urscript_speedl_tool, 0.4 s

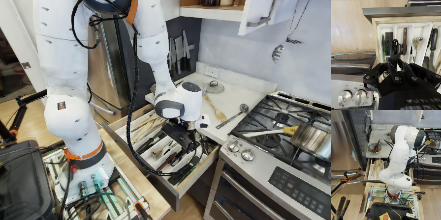R 87 615 523, 1 100 2, -67 -1 74, 27. Camera 632, -1 58 81, 100 2 0

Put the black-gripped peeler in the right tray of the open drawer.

speedl(in_tool([0.034, 0.001, 0.156, -0.01, 0.00, -0.01]), a=5)
rq_move(255)
